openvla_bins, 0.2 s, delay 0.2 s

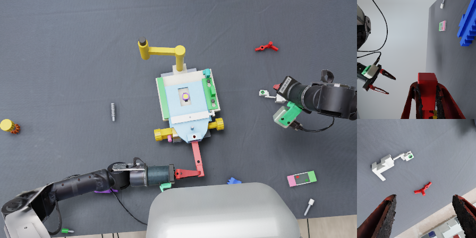R 301 -76 868, -13 -16 98, -84 -50 -19, 55. L 54 160 937, 100 -4 1, 0 25 97, 18. Camera 1035, 0 -26 -97

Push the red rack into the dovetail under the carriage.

128 128 128 128 128 128 143 127 124 129 128 128 128 38
